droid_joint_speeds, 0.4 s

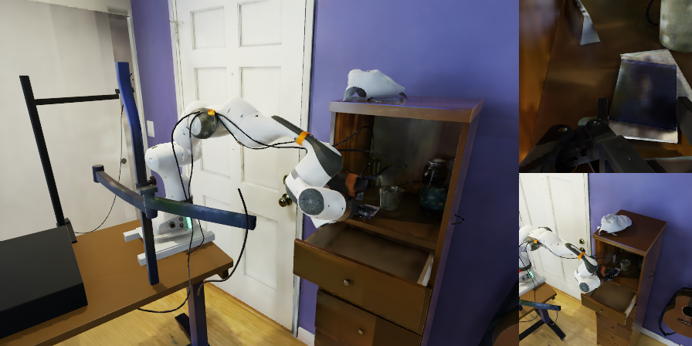R joints -78 44 0 -79 70 103 60, 660 373 -368, -18 90 -40, 98 20 0, 56. Camera 1202 -466 77, -75 58 -31, 61 79 0

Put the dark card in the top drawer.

[-0.07, 0.00, 0.01, 0.02, -0.01, -0.03, 0.02, 0.83]
